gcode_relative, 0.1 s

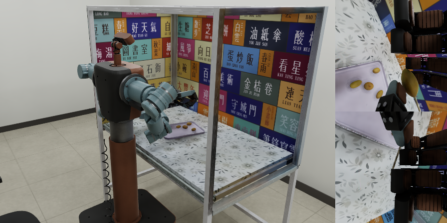R 461 -59 216, 11 -20 -97, -87 45 -19, 0, tips -67 -86 91, -67 -95 101, -40 -90 84, -14 -82 62, 5 -92 53. L 512 106 195, 50 -7 -86, 86 -7 50, 17, tips -70 83 99, -71 112 107, -45 114 102, -12 83 62, 8 92 53. Camera -723 -1440 851, 56 76 -34, 81 -59 0

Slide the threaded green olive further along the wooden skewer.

T2 G91 G1 X-0.4 Y-1.0 Z0.6 A0.0 B0.0 C0.0 S13.4
